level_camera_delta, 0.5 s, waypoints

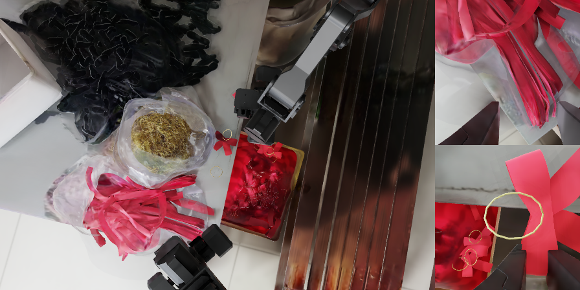R 97 1281 221, -24 97 5, 14 -2 99, 8. L -75 1134 -117, -25 92 30, 76 -1 65, 31. Camera 1322, 0 99 10, 100 0 0

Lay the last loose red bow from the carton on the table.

R476501597500500503492 L500500500500500500501
